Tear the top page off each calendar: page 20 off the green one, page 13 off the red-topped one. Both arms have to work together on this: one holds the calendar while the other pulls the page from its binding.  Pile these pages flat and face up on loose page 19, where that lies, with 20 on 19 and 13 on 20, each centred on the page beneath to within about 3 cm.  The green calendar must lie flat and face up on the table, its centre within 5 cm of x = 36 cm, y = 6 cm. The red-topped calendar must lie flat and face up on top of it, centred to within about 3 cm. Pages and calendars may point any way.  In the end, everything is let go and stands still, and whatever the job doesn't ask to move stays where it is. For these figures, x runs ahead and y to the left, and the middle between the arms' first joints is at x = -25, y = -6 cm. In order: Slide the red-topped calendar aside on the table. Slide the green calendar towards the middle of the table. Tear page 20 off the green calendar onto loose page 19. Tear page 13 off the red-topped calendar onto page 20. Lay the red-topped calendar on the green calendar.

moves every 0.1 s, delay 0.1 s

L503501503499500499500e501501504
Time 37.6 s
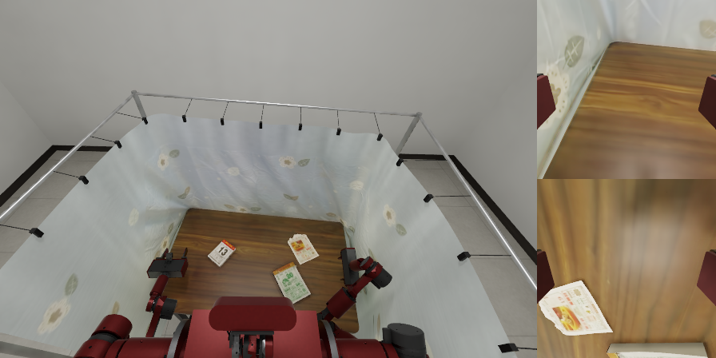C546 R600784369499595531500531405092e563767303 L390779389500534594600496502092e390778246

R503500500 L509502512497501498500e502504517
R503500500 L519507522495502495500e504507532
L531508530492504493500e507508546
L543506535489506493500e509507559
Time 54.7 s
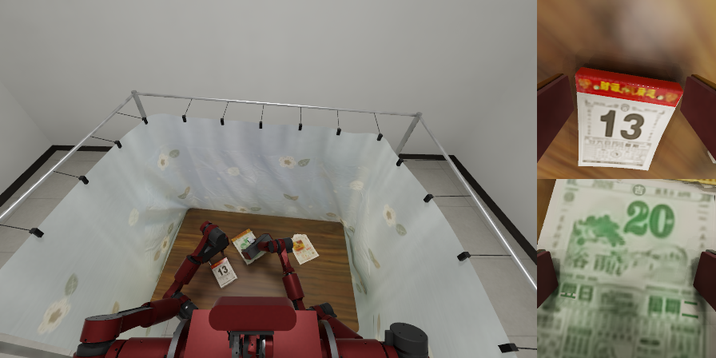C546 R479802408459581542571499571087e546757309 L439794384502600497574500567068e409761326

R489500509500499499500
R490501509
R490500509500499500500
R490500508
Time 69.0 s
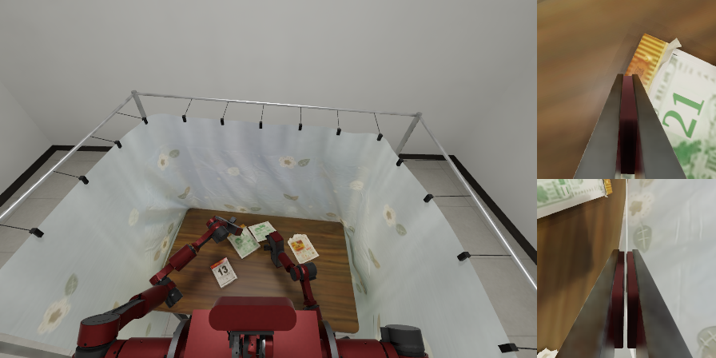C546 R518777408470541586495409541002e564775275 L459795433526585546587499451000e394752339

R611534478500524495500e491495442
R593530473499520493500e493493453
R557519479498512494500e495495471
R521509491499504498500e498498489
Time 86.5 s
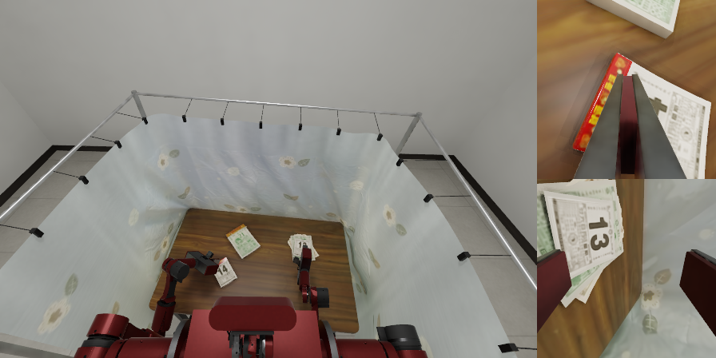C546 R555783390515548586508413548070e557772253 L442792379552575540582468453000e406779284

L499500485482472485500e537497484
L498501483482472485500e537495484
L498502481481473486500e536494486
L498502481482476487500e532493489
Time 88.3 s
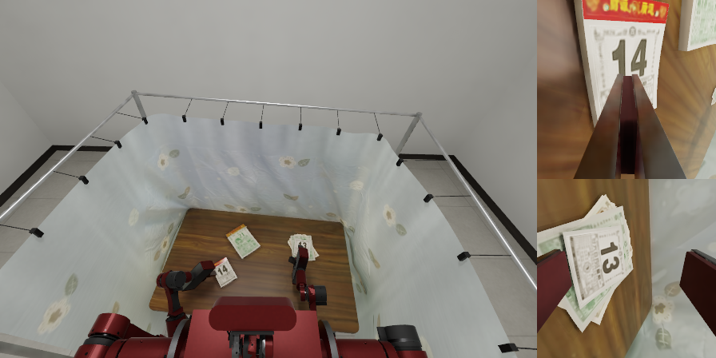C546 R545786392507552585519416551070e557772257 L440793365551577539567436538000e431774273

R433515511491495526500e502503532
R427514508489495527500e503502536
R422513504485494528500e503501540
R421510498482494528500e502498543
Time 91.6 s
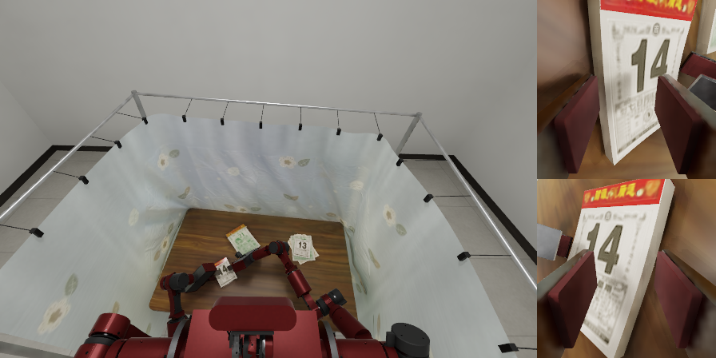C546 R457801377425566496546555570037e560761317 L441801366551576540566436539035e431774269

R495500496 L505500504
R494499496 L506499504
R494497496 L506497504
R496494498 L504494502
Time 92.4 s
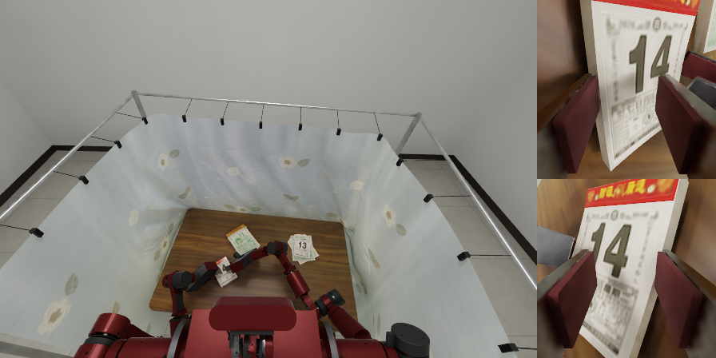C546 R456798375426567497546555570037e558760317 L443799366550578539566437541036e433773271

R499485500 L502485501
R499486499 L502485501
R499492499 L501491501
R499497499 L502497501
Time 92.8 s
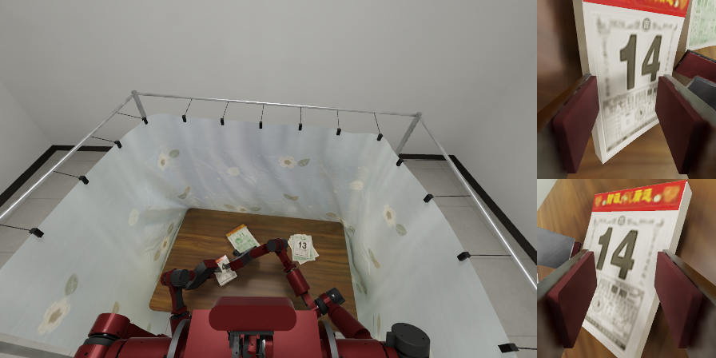C546 R455792375425567496546555570037e558760318 L444793366550577539566437540036e435773274

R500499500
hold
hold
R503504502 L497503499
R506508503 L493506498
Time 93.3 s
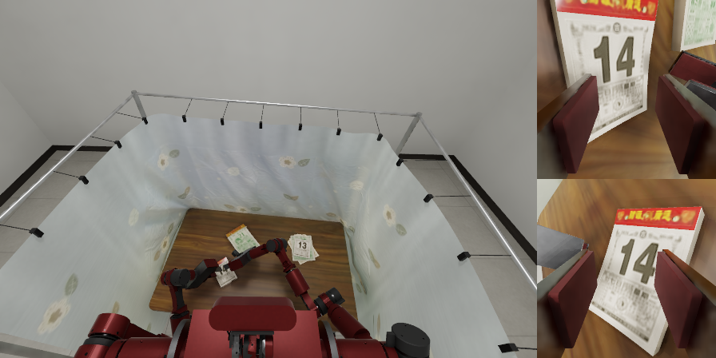C546 R454792375425566496545555570037e558760318 L444792367551577539566436539036e434773275

R507508503 L492507498
R506507503 L493507498
R504505503 L496505499
R502506502 L498505499
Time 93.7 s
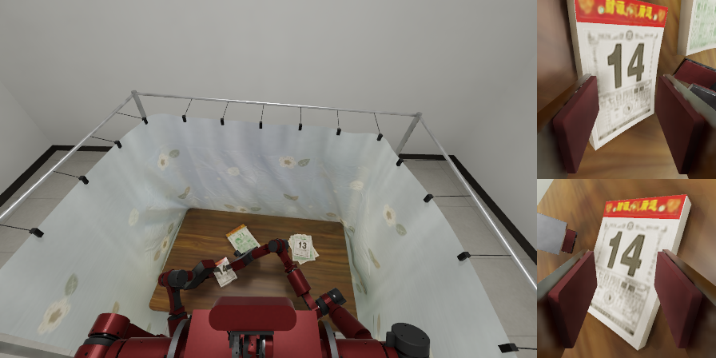C546 R457795376425567496545555570037e559760318 L441794367551576540566436539036e432774274

R501507500 L499507499
R501506500 L499507499
R501506501 L499506499
R501506501 L499506500
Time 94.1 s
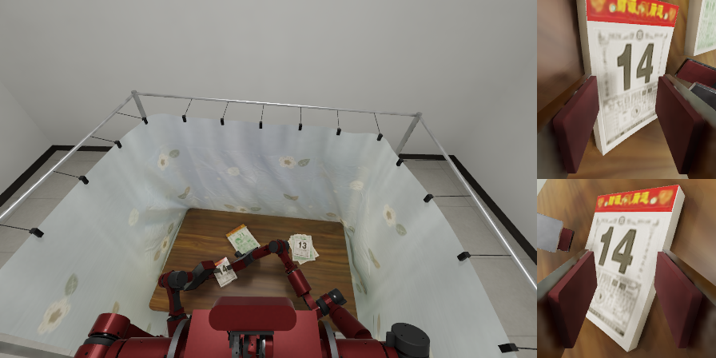C546 R457798376425566496545555570037e560761317 L441797366551576540566436539036e432774272

R500504500 L500505500
R499503499 L500504500
R499503499 L501504500
R499503500 L501504501
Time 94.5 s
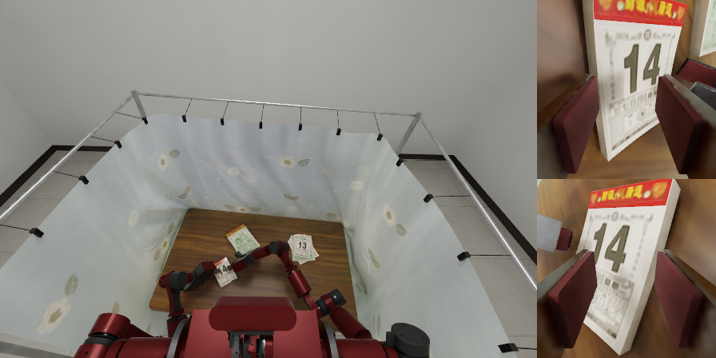C546 R458799376425566496545555570037e560761317 L441799366551576540566436539036e431774271

R499503500 L501503501
R499503499 L501503500
R499502499 L501503500
R499502499 L501503500
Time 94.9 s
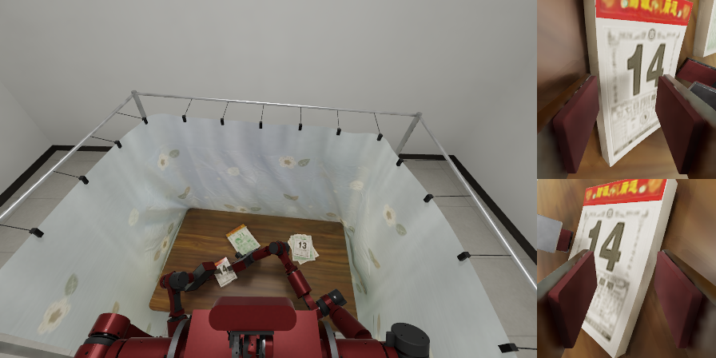C546 R458801376425566496546555570037e560761317 L441800367551576540566436539036e431774271

R499502500 L501502501
R498501499 L501501501
R498500499 L502500501
R498499499 L502500501
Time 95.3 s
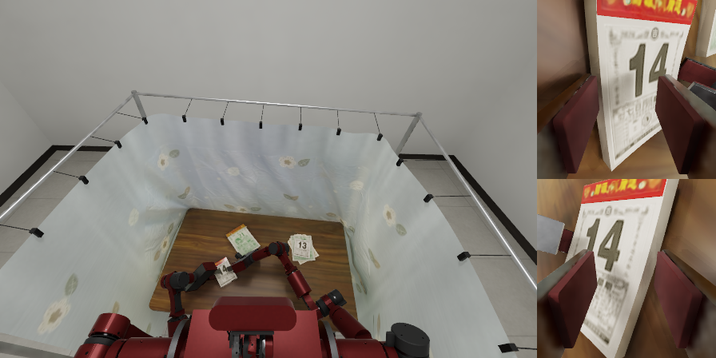C546 R457802376425566496546555570037e560761317 L442801367551576540566436539036e431774270

R498500498 L502500502
R497500498 L502500502
R497499499 L502500501
R498499499 L502500501
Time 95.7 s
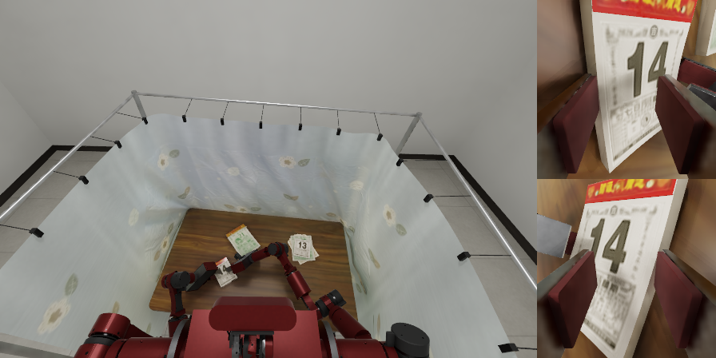C546 R456802375425566496545556570037e559761316 L442801367551577540566436539036e432774270

R498500499 L502500502
hold
hold
hold
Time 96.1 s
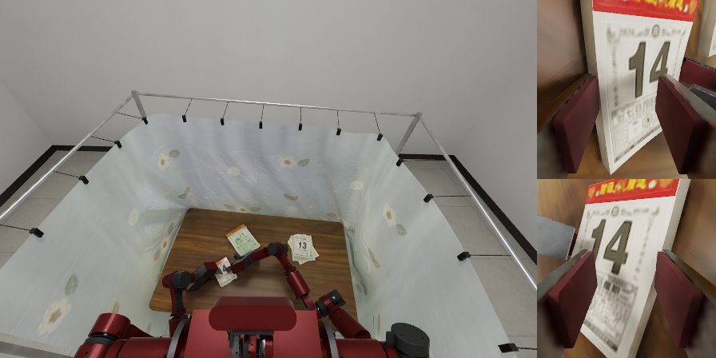C546 R456802375425566496545555570037e559761316 L442802367550577540566436540036e432774270

hold
L500501500
L500502500
L500502500
R499499499 L501501500
R498499498 L502500501
R498500499 L502500502
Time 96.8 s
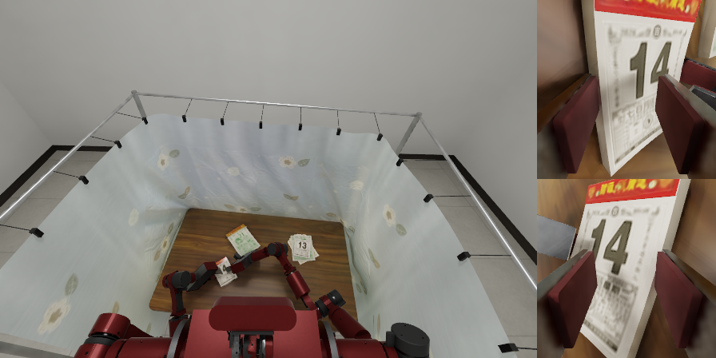C546 R456802376425567497546555570037e559761316 L442802367550577540566436540036e432774270

R498500499 L503499502
L502499501
hold
hold
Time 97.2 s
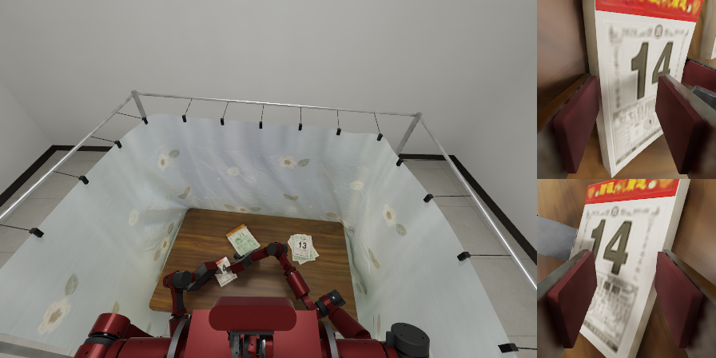C546 R456802376426567497546554570037e559761316 L442802368549577540567437540036e432774271

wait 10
R499497499 L502497500
R499494499 L502495500
R499490499 L502490500
R500486499 L501486500
R500484500 L501484501
R499485500 L502485501
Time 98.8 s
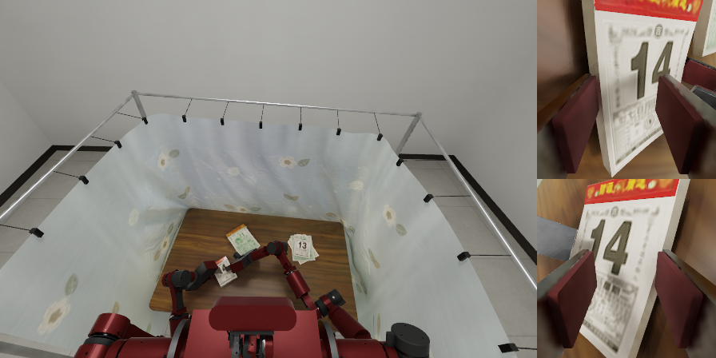C546 R456798375426567497546555570037e559761317 L442798367549578539567437540036e433773272

R499485500 L502485501
R499488499 L501488500
R499494499 L501493501
L502498501
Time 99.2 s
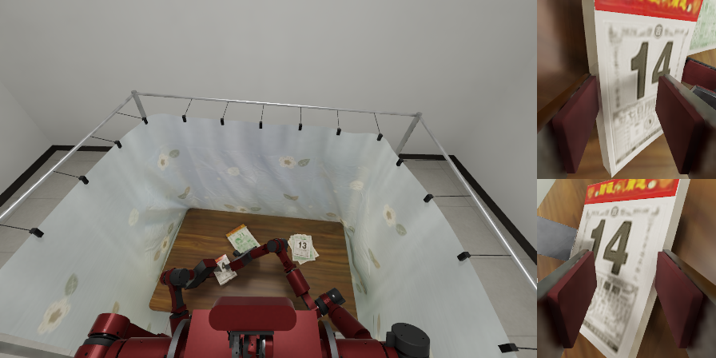C546 R456793375426567497546555570037e559760318 L442794367549578539567437540036e434773275

L502499500
L502499500
L501499501
hold
L502499500
L502499500
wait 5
R503499505500501501500 L504499506500502500500
R505499509500503501500 L507499512500503500500
R506499510500503500500 L507498514501503500500
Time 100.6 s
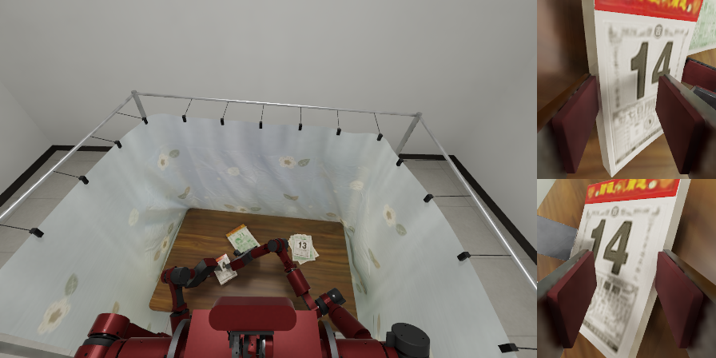C546 R457793376426567498547555569037e559760318 L443794368550578538567438540036e434773277

R506499511500503500500 L507498513501503500500
R506499511500504500500 L508499513500504499500
R506499511499504500500 L508499514500504499500
R505499510499503501500 L507498513501503500500
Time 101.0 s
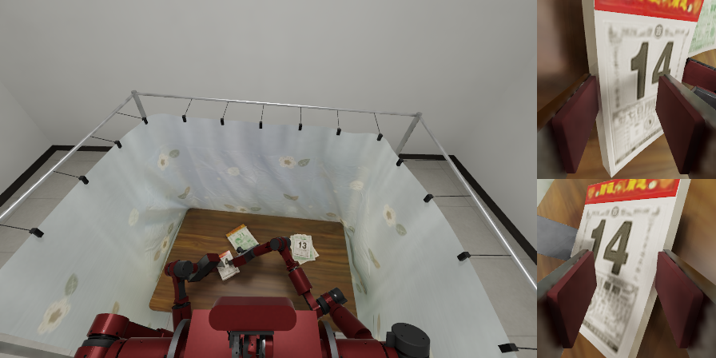C546 R460793382426567502551554567037e561760319 L446794375552578535569438536036e432773284

R505499510500503501500 L507498513501503500500
R506499510500503500500 L507499513501504499500
R506499510500503500500 L508498513500504499500
R506499511500503501500 L508498514500504500500
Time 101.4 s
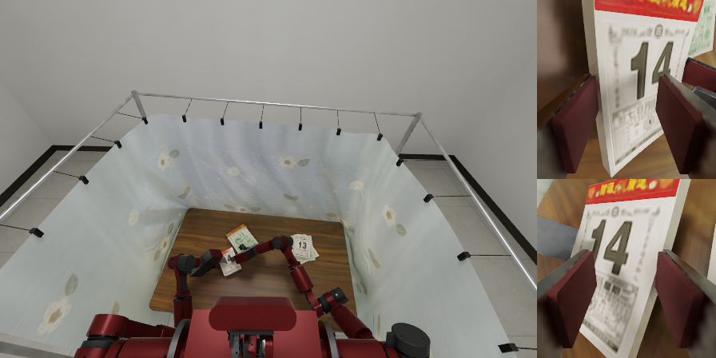C546 R463793386426567505554554565037e562760320 L448794380553578533571437533036e430772289

R506499511500503501500 L507498514501504500500
R506499510499503500500 L507498513501503499500
R505499510499503500500 L507498513500503499500
R505499510500504500500 L508498513500503500500
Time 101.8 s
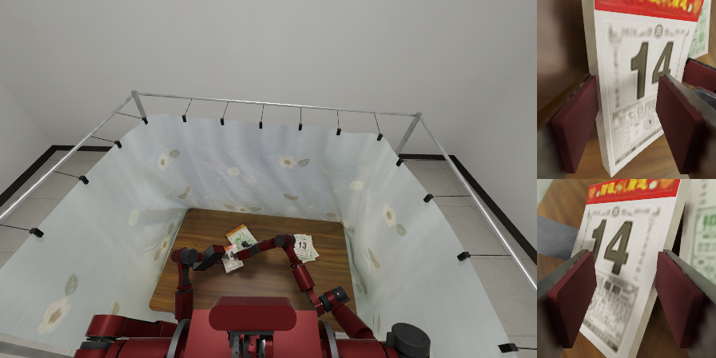C546 R465793391426567508557555562037e563760321 L451794385555578530572437530036e428771295

R506499510500504500500 L508498513501504500500
R506499511500503501500 L508498513501504499500
R505499511500503501500 L507498514501504499500
R505499510500503500500 L507499513500503500500
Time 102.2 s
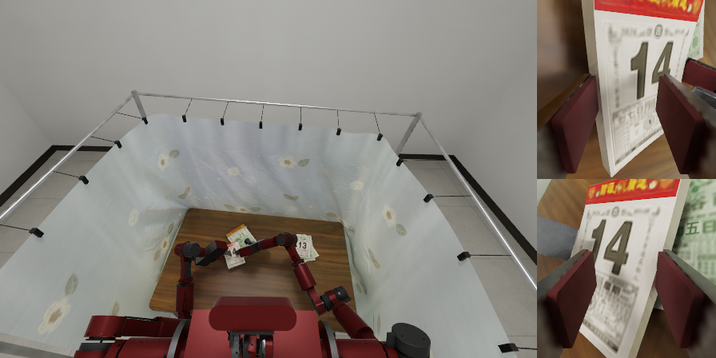C546 R468793395427567512560554559037e564759322 L453794390557578528573437526037e427770301

R506499511500503500500 L508498513500503500500
R506499510499503501500 L508498512501503499500
R505499510499503501500 L508498513501504499500
R505499510500504500500 L508499513500504500500
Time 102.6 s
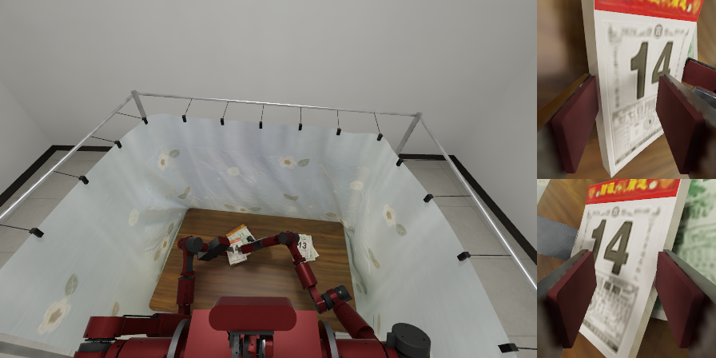C546 R471793400427567515562555556037e565759323 L456794395558578525575437523037e425768306

R506499511500504500500 L508498514500504500500
R506499511500503501500 L508498513501503499500
R505499511500503501500 L508498513501503499500
R505498511500503500500 L508498513500504499500
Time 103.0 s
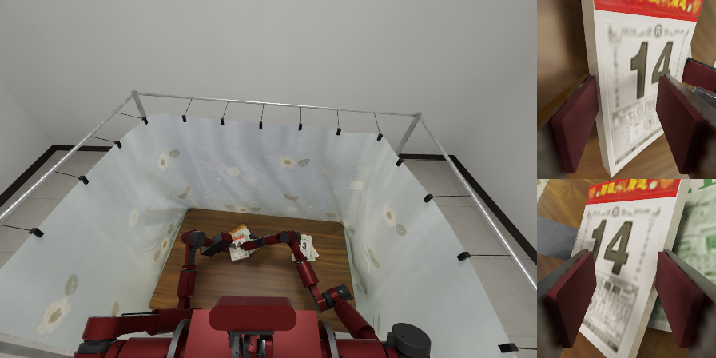C546 R473793404428567519565554554038e566759324 L458794400558578523576437519037e424766312

R505498510500503500500 L507498513500503500500
R505499510500503500500 L508498513501503500500
R505501510499503501500 L508499513501504499500
R505501510499504501500 L508500513500504499500
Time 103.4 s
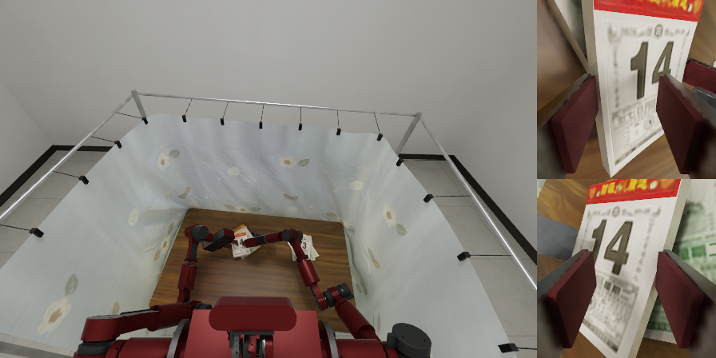C546 R476794409429567522567554551038e567758325 L461794405559578520577438516037e422763318

R505500510500504500500 L508499513500503499500
R506500511500503500500 L508499513500503499500
R505501511500503501500 L508500513500503499500
R505501510500503501500 L508499513501503500500
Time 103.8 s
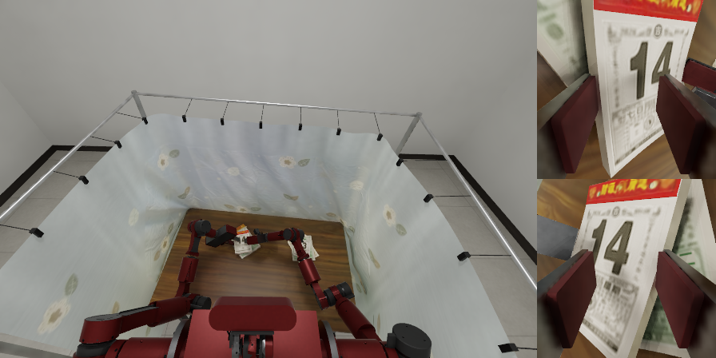C546 R479795413430567525570554547038e568757326 L463795411561578517577437512037e421760323

R503504505 L506503507
R500509501 L503508502
R499508500 L502508500
R499506500 L502506500
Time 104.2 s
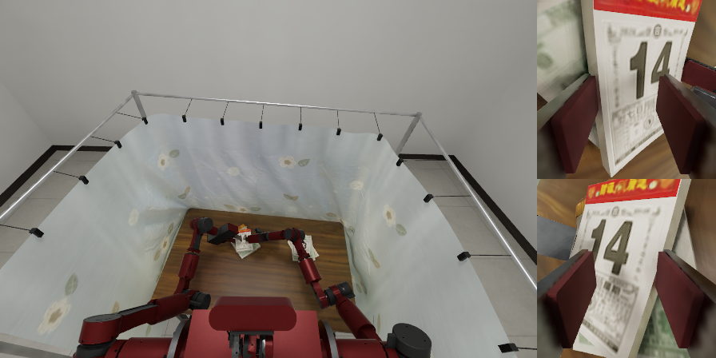C546 R480797416431567528570554546038e568757326 L465797414561578516578438510037e420758326

R502504500 L499503500
R505501500 L495501499
R506500500 L494500499
R507500501 L493500499
